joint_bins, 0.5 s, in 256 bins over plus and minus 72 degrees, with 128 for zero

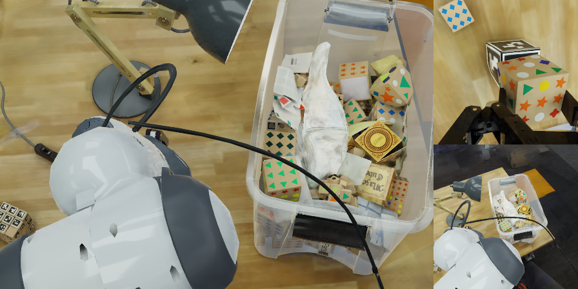R joints 15 27 -26 -133 -32 171 150, 556 -123 108, 20 -30 -93, 76 -55 34, 63. Camera 1 22 1237, 44 -21 -87, -42 -91 0

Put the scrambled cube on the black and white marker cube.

131 129 125 127 134 129 124 68
